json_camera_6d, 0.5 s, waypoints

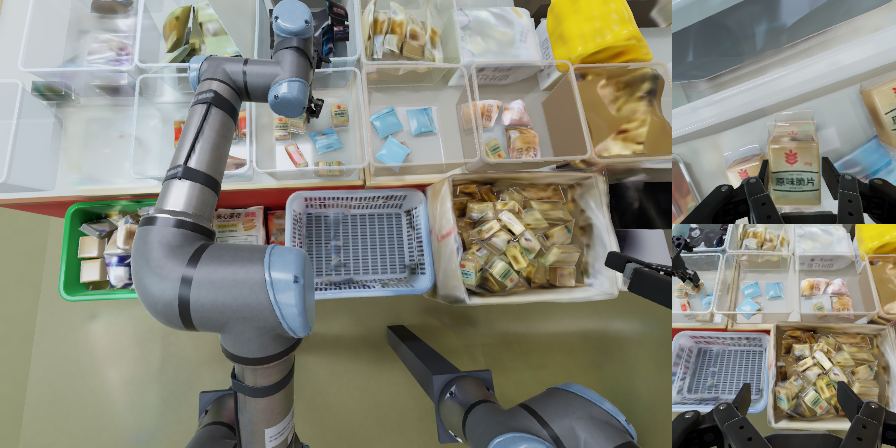R 388 39 313, -6 -31 95, 100 -7 4, 87. L -112 -333 764, -10 16 98, 96 27 6, 58. Camera 728, 3 -17 -98
{"right": {"position": [0.388, 0.039, 0.313], "rotation": [-0.049, -0.948, -0.313, 0.997, -0.066, 0.043], "gripper": 0.087}, "left": {"position": [-0.112, -0.333, 0.764], "rotation": [0.259, -0.950, 0.177, 0.961, 0.272, 0.057], "gripper": 0.058}}

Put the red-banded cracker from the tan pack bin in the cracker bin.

{"right": {"position": [0.388, 0.039, 0.313], "rotation": [-0.049, -0.948, -0.313, 0.997, -0.066, 0.043], "gripper": 0.087}, "left": {"position": [-0.115, -0.291, 0.719], "rotation": [-0.063, -0.992, 0.111, 0.993, -0.051, 0.107], "gripper": 0.052}}
